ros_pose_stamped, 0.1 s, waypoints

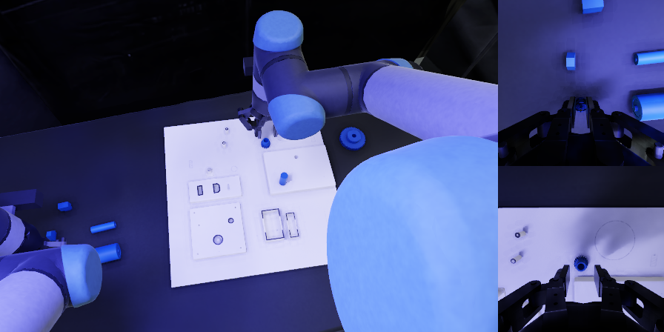R 546 -151 68, 0 0 -100, -12 -99 0, 31. L 388 346 37, 0 0 -100, -12 -99 0, 13. Camera 146 8 748, 43 -12 -90, -26 -97 1
right_pose: {position: {x: 0.5457, y: -0.1508, z: 0.0676}, orientation: {x: -0.998, y: 0.060, z: -0.002, w: 0.001}}
right_gripper: {position: 0.0307}
left_pose: {position: {x: 0.3883, y: 0.3461, z: 0.0369}, orientation: {x: -0.998, y: 0.062, z: 0.001, w: 0.002}}
left_gripper: {position: 0.0128}

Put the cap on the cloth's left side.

right_pose: {position: {x: 0.5434, y: -0.1498, z: 0.0454}, orientation: {x: -0.998, y: 0.062, z: -0.001, w: 0.000}}
right_gripper: {position: 0.0306}
left_pose: {position: {x: 0.3890, y: 0.3460, z: 0.0255}, orientation: {x: -0.998, y: 0.063, z: 0.001, w: 0.002}}
left_gripper: {position: 0.0001}
